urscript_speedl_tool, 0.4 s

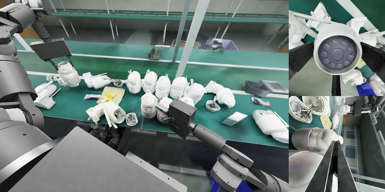R 71 382 280, -65 21 73, -15 -98 16, 0. L -540 362 598, 0 100 1, 89 -1 45, 85. Base. Head 27 48. Camera 586, 0 74 67, 100 0 0

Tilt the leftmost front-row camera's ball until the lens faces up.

speedl(in_tool([0.000, 0.000, 0.000, 0.00, 0.00, 0.00]), a=5) # right
rq_move(255) # right
speedl(in_tool([0.020, -0.004, 0.107, 0.02, -0.01, 0.01]), a=5) # left
rq_move(126) # left
set_base([0.000, 0.000, 0.000])
set_head([0.00, 0.00])
